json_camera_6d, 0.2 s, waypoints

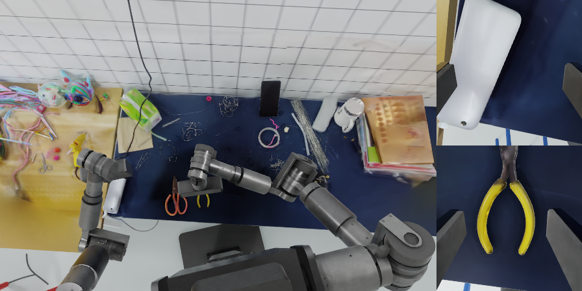R -62 179 1232, 0 30 95, 99 -13 4, 45. L -378 125 1203, 0 30 95, 98 -21 6, 61. Camera 1287, 0 -30 -95
{"right": {"position": [-0.062, 0.179, 1.232], "rotation": [-0.141, -0.944, 0.298, 0.990, -0.134, 0.043], "gripper": 0.045}, "left": {"position": [-0.378, 0.125, 1.203], "rotation": [-0.214, -0.931, 0.294, 0.977, -0.205, 0.060], "gripper": 0.061}}

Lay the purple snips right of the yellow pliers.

{"right": {"position": [-0.025, 0.166, 1.238], "rotation": [-0.088, -0.936, 0.341, 0.996, -0.074, 0.055], "gripper": 0.044}, "left": {"position": [-0.378, 0.125, 1.203], "rotation": [-0.213, -0.932, 0.294, 0.977, -0.205, 0.059], "gripper": 0.060}}
